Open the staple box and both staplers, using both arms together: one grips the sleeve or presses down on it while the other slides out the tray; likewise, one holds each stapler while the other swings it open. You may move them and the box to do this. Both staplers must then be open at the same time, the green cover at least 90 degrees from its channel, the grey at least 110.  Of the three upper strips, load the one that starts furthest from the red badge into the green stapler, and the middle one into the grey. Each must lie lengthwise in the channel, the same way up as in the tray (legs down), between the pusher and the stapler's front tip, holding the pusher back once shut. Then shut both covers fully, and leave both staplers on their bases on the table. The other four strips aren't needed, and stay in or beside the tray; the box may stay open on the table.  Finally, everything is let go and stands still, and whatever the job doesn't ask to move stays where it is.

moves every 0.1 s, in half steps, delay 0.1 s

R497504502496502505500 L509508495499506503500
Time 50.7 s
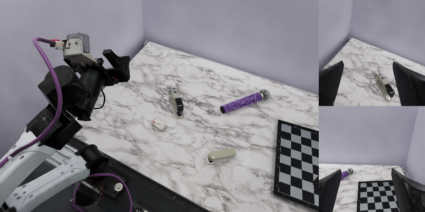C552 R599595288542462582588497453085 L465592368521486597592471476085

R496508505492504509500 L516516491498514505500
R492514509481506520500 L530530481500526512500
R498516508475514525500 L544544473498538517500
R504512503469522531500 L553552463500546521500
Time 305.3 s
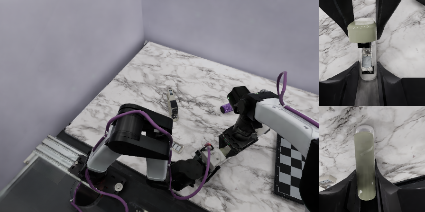C552 R555668326501600498550498414029 L549676323584523549550502413029

R482522489
R485520490
R486520492
R486522492
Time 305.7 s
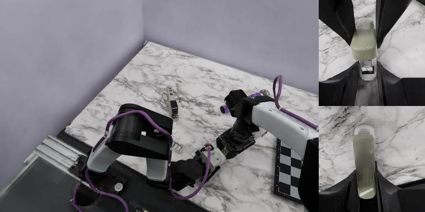C552 R554670325501600499551498414029 L549676323584523549550502413029

R488520491
R488520491
R490522490
R491520492
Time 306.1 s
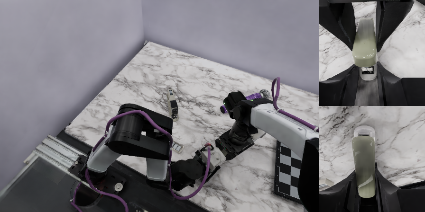C552 R553672325501600499551499414029 L549676323584523549550502413029

R491516492
R491514492
R492514491
R492514491
R492512491
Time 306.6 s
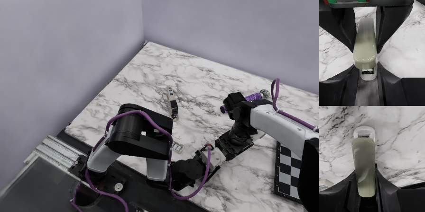C552 R553673325501600499551499414029 L549676323584523549550502413029

R493512492
R493510492
R493508492
R494506494
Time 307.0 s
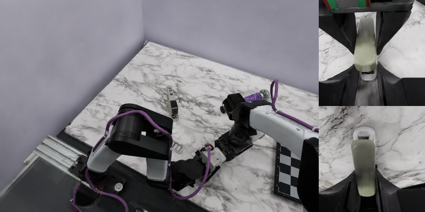C552 R553674325501600499550499414029 L549676323584523549550502413029

R495502496
R495502496
R495502496
R495502496
R495500496
R495500496
R495500496
R495500496
R495500496
R495500496
R495500496498500501525
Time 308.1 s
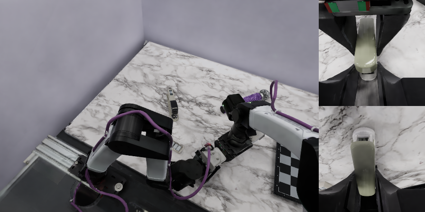C552 R553674325501600499549498413031 L549676323584523549550502413029

R495500496498500501525
R497498499500498500521
R511488508505496497500
R517482513507496496500
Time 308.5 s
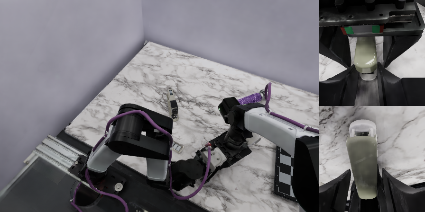C552 R550676323499600495549496413053 L550676323584523548549502413029

R516482512507496496500
R513482511507496496500
R511468512507498496500
R511456512505498497500
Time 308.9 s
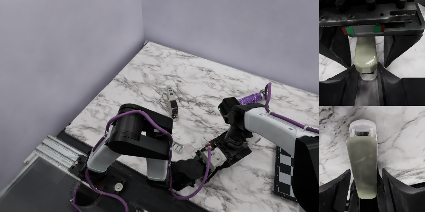C552 R550676322499600494550495414053 L550676323584523548549502413029

R510436513506500499500
R506422515508500498500
R506426510506500499500
R505434504
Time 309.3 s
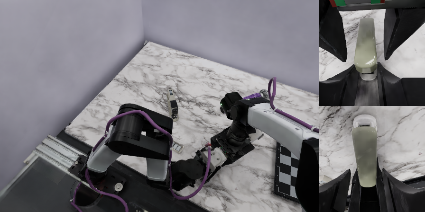C552 R551668324499600496550497414053 L550676323584523548549502413029

R505456502
R504474500
R504482503
R504484507
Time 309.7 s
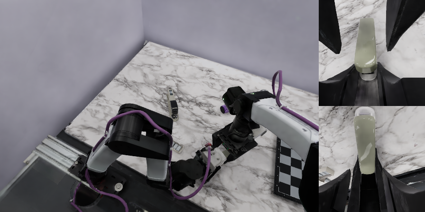C552 R551665323500600495550496414053 L550676323584523548549502413029

R503486510
R504486511506500499500
R502486512506500499500
R502488508
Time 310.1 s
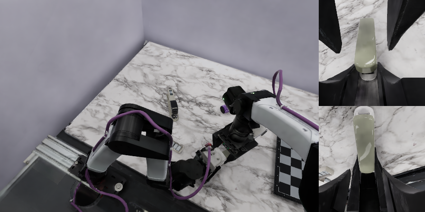C552 R551664324500600496550497414053 L550676323584523548549502413029

R503492505
hold
hold
hold
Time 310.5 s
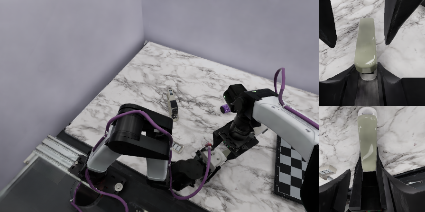C552 R551662324500600498550498414053 L550676323584523548549502413028

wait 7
L498500501500500500506
hold
hold
hold
hold
L500498500500500500515
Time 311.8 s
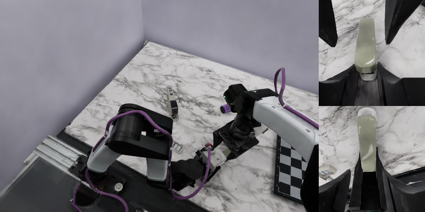C552 R551662324500600498550498414053 L550676323584523548549502413029

L500496500500500500515
L500496500500500500521
L500498500500500500509
L499498498500500500506
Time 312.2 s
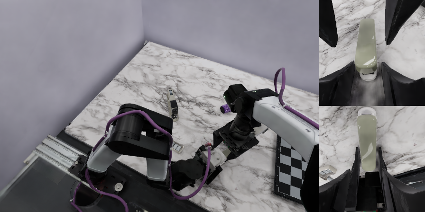C552 R551662324500600498550498414053 L550676323584523549550502413051

hold
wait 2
L490486494
L481474487500500496500
L472472483
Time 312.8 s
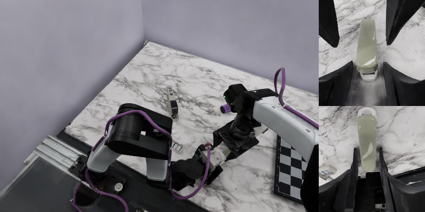C552 R551662324500600498550498414053 L548673323584521549550501413051

L472478479
L473490481
L476494486
L482502492
